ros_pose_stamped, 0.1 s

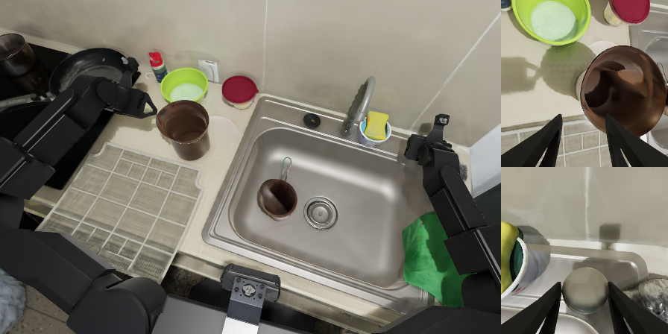R 750 -388 90, 76 -1 -65, -1 -100 0, 48. L 592 389 201, 42 -30 -86, -16 -95 26, 45. Base. Camera 151 -12 860, 45 11 -88, 24 -97 0
right_pose: {position: {x: 0.7496, y: -0.3877, z: 0.0903}, orientation: {x: 0.907, y: -0.003, z: 0.420, w: 0.002}}
right_gripper: {position: 0.0476}
left_pose: {position: {x: 0.5923, y: 0.3889, z: 0.2007}, orientation: {x: 0.962, y: -0.047, z: 0.227, w: 0.145}}
left_gripper: {position: 0.0451}
base: {forward: 0.0000, left: 0.0000, turn_left: 0.000}

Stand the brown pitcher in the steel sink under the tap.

right_pose: {position: {x: 0.7495, y: -0.3877, z: 0.0902}, orientation: {x: 0.908, y: -0.003, z: 0.420, w: 0.002}}
right_gripper: {position: 0.0414}
left_pose: {position: {x: 0.5943, y: 0.3889, z: 0.1994}, orientation: {x: 0.961, y: -0.045, z: 0.232, w: 0.145}}
left_gripper: {position: 0.0447}
